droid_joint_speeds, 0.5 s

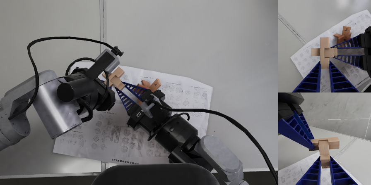R joints -1 -23 38 -98 42 -9 -33, 366 33 121, 69 72 -9, 71 -70 -6, 19. L joints -38 43 -38 -123 44 84 69, 364 68 149, 34 -33 -88, -69 -72 1, 19. Camera 143 -8 1129, 20 -1 -98, -3 -100 0

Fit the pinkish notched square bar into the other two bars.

[0.00, -0.01, 0.01, -0.01, -0.01, 0.01, 0.02, 1.00, 0.00, -0.02, -0.02, 0.04, -0.02, -0.02, 0.01, 1.00]
